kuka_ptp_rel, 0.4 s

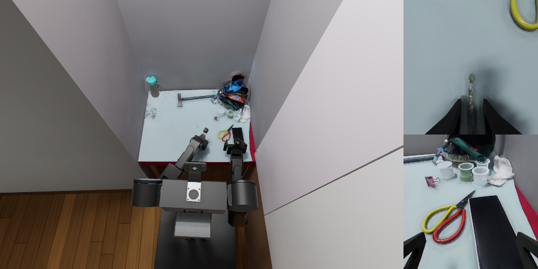R joints 5 4 -2 -106 -6 -1 31, 438 -230 84, 94 0 -35, -2 -100 -4, 99. L joints 18 3 -32 86 7 5 -73, 449 -24 25, 44 -25 -86, -48 -88 1, 23. Camera -189 -35 1363, 46 2 -89, 4 -100 0

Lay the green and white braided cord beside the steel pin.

R: GRIP(98.7)
L: PTP_REL {A1 0.65, A2 -1.55, A3 -2.49, A4 -0.89, A5 1.95, A6 2.22, A7 1.55}
